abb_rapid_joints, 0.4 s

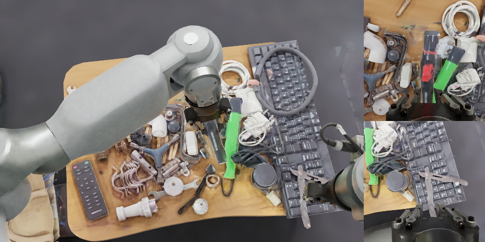R joints 32 12 -85 133 151 -15 64, 293 -241 92, 14 7 -99, -23 -97 -10, 27. L joints -10 -74 49 -78 -166 21 -84, 463 -62 85, -9 -15 -98, 14 -98 14, 25. Camera 127 47 1009, 37 -5 -93, -12 -99 0
T_ROB_R: MoveAbsJ [32.0,12.1,-85.1,133.5,151.2,-15.0,64.0], vmax, fine, tool0;
T_ROB_R: g_MoveTo 26.8;
T_ROB_L: MoveAbsJ [-9.5,-74.3,49.5,-77.8,-165.6,21.1,-83.8], vmax, fine, tool0;
T_ROB_L: g_MoveTo 25.4;

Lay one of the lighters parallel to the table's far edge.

T_ROB_R: MoveAbsJ [32.4,14.7,-84.4,131.4,153.4,-14.8,64.3], vmax, fine, tool0;
T_ROB_R: g_MoveTo 40.3;
T_ROB_L: MoveAbsJ [-10.2,-72.1,48.4,-76.2,-166.1,20.2,-83.6], vmax, fine, tool0;
T_ROB_L: g_MoveTo 0.0;
